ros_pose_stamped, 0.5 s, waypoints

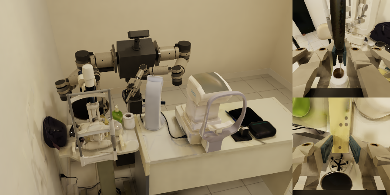R 316 -337 57, 8 2 -100, 23 -97 0, 31. L 426 -163 242, 74 -58 -34, -63 -77 -5, 9. Camera 1888 -385 1265, -80 20 -56, 24 97 0
right_pose: {position: {x: 0.3164, y: -0.3368, z: 0.0570}, orientation: {x: -0.992, y: -0.118, z: -0.043, w: 0.005}}
right_gripper: {position: 0.0309}
left_pose: {position: {x: 0.4257, y: -0.1627, z: 0.2418}, orientation: {x: 0.766, y: -0.290, z: 0.548, w: 0.172}}
left_gripper: {position: 0.0088}

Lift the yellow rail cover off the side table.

right_pose: {position: {x: 0.3163, y: -0.3368, z: 0.0571}, orientation: {x: -0.992, y: -0.118, z: -0.043, w: 0.005}}
right_gripper: {position: 0.0312}
left_pose: {position: {x: 0.4307, y: -0.1647, z: 0.1902}, orientation: {x: 0.770, y: -0.290, z: 0.543, w: 0.170}}
left_gripper: {position: 0.0000}
